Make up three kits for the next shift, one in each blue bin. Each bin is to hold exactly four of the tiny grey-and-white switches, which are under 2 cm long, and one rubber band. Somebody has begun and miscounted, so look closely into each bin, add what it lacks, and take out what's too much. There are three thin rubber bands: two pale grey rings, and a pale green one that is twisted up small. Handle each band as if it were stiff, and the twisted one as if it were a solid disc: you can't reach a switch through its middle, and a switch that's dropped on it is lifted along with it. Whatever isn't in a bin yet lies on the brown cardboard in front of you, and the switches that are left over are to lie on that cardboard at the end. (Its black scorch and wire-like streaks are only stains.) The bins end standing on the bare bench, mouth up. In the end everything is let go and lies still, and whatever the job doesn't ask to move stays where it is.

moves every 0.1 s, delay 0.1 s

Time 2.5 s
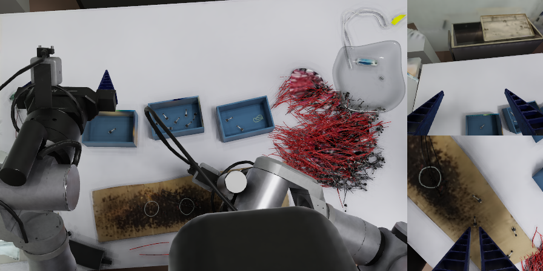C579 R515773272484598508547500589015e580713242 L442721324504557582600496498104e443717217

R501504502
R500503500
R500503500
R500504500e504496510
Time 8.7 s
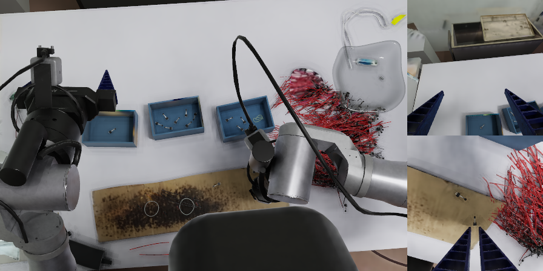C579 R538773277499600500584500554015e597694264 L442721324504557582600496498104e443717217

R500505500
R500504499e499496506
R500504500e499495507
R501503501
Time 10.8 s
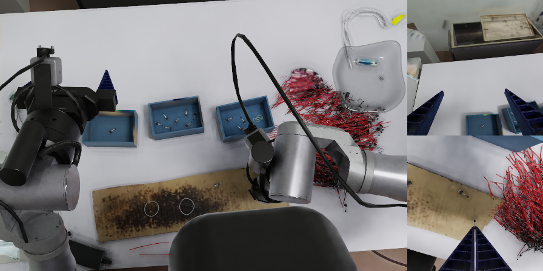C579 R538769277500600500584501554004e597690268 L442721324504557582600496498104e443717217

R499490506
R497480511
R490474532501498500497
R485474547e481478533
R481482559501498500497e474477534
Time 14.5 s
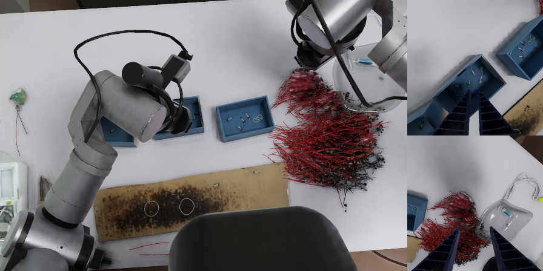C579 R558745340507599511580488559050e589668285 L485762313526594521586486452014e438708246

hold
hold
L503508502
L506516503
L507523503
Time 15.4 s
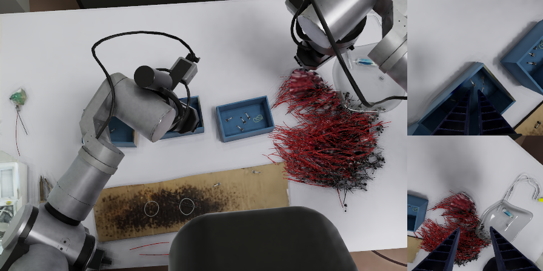C579 R558745340506599511580488559050e589668285 L489772316527594521587486452014e439707247

L500503500
hold
hold
L501502499
L502505499500499500500
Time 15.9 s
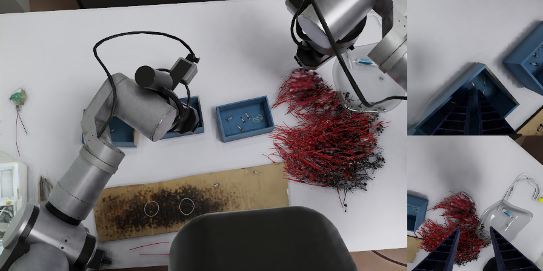C579 R558745340506599511580488559050e589668285 L489773316527594521586486452014e439707248

L502505499
L501505499
L500504500e495495506
L500504500e493494506
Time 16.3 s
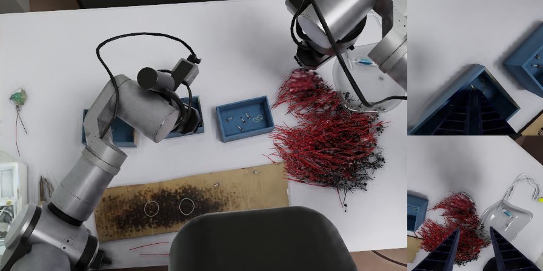C579 R558745340506599511580488559050e589668285 L490774316527594521587486452014e439707248

L499503501
L500504500
L500500500
L500500500500500500500
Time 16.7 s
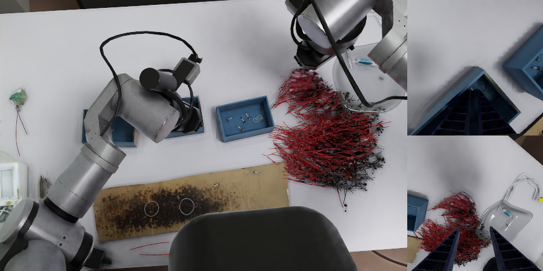C579 R558745340506599511580488559050e589668285 L490774317527594522587486452014e438706249

hold
hold
L500501499500500500486
L500501499500500500486
L499500500500500500495
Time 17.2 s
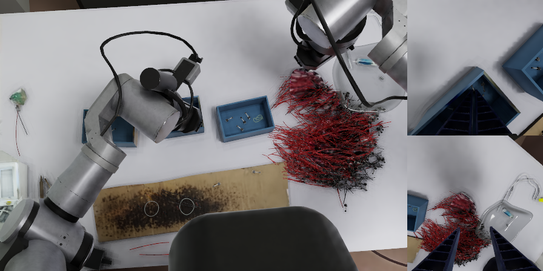C579 R558745340506599511580488559050e589668285 L490774317527594522587486452006e438706249

L499500500500500500495
L499500500500500500495
L497489497
L493478495
L495483498
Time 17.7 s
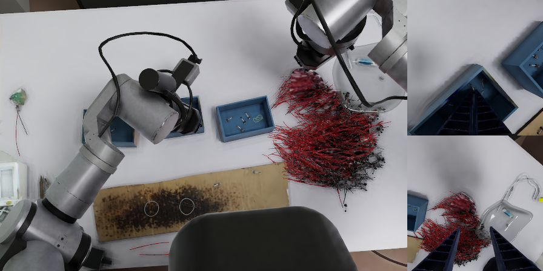C579 R558745340506599511580488559050e589668285 L489770315527594522587487452006e436705249

L499494501
hold
hold
L492487497498499502495
L484475494497499503495
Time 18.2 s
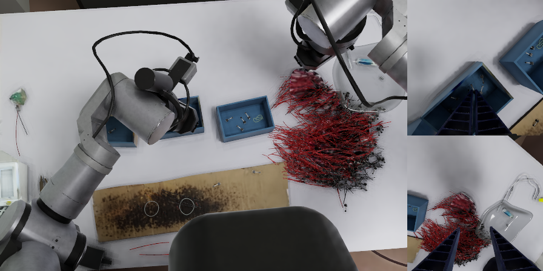C579 R558745340506599511580488559050e589668285 L487768314526595520587487452006e433704249

L463469495496498506495
L445472493493497509495
L432487496492496511495
L429501498491497512495e470478507
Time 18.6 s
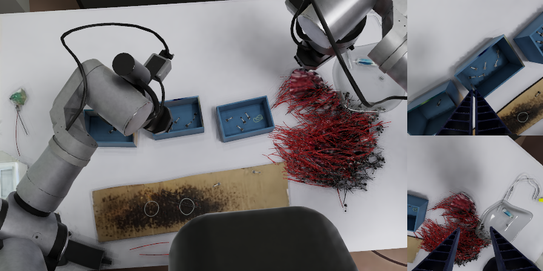C579 R558745340506599511580488559050e589668285 L468759310514598512590492456006e426700251

L434520497491497511495e476481505
L443531499493497510495
L467532497495498506495
L484526499497498504495
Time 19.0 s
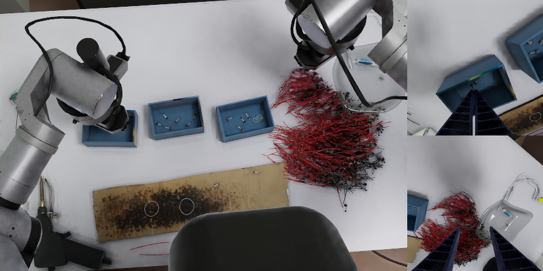C579 R558745340506599511580488559050e589668285 L445769308501600501592499460006e420695252

L497514500
L500504500
L500499502e497496503
hold
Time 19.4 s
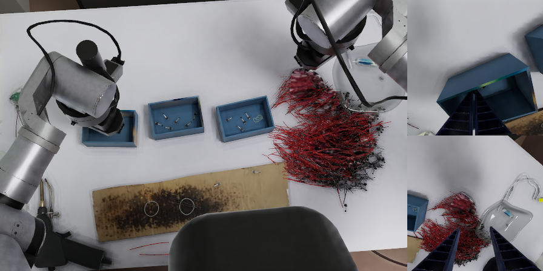C579 R558745340506599511580488559050e589668285 L445772308500600499592499461006e421695252

hold
hold
hold
hold
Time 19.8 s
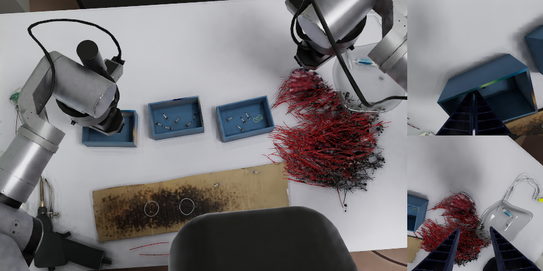C579 R558745340506599511580488559050e589668285 L444772308500600500592500461006e420695252

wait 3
L500500500500500500514
L500501500500500500509
L504490500500500500506
L508478500500499500500
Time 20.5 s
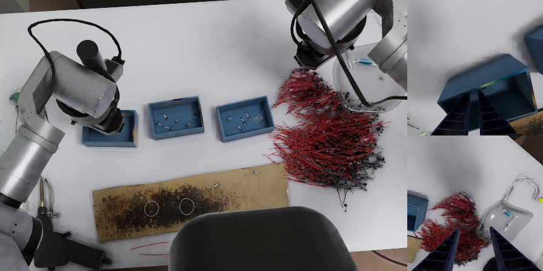C579 R558745340506599511580488559050e589668285 L445771308500600499592500461015e421694254

L528471503500498500500
L544471505500496500500e515489521
L560478506501496499500e526490525
L561486505501496501500
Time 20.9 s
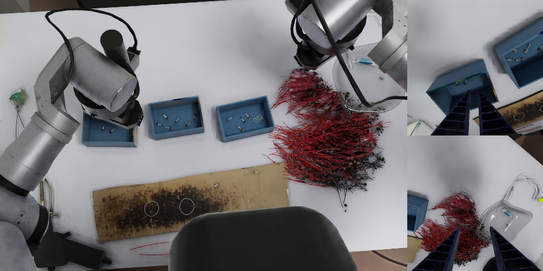C579 R558745340506599511580488559050e589668285 L464760311500600500595500468015e429691260

L560496502500497500500
L553501503500497500500
L534507502e524493512
L522509501500499500500e513491509
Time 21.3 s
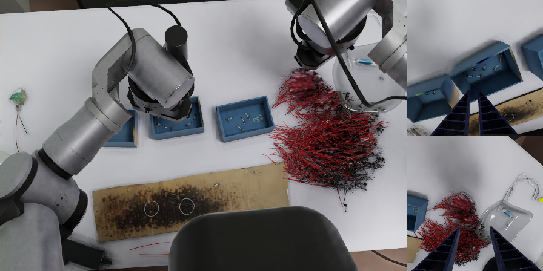C579 R558745340506599511580488559050e589668285 L483761312501600500596499472015e439690266

L504507501
L502502500
hold
hold
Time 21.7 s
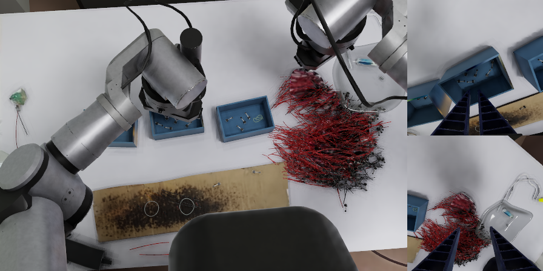C579 R558745340506599511580488559050e589668285 L483762313500600500596500473015e442689267

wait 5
L501515498
L501529497
L499531495
L498524498
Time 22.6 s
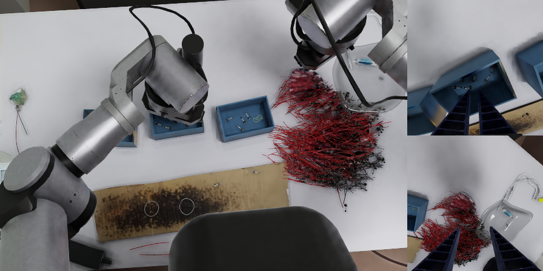C579 R558745340506599511580488559050e589668285 L484771312501600500596500472015e443691266

L499512499
L498504499
hold
hold
